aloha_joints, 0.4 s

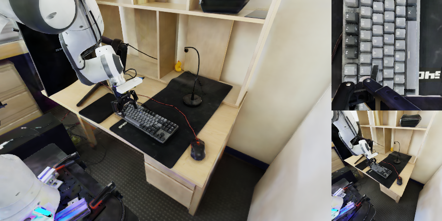R joints -23 29 36 -125 -51 131 -37, 509 67 61, -2 -34 -94, -100 5 0, 88. Camera 67 -469 631, 64 44 -63, 57 -82 1
[-0.393, 0.510, 0.635, -2.188, -0.895, 2.279, -0.641, 1.00]

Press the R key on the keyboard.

[-0.395, 0.504, 0.635, -2.199, -0.896, 2.285, -0.640, 0.99]
